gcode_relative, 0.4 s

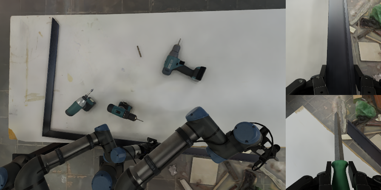R 268 -1069 297, -29 -52 -80, -73 66 -16, 29. L 164 -617 59, -5 -71 -71, -100 8 0, 45. Camera 483 -608 1199, 0 8 -100, 0 -100 -8

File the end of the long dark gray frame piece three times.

T1 G91 G1 X-5.7 Y-5.9 Z-8.7 A0.1 B0.3 C-0.5 S0.0
T2 G91 G1 X0.8 Y1.4 Z16.5 A-1.0 B0.5 C0.0 S5.5
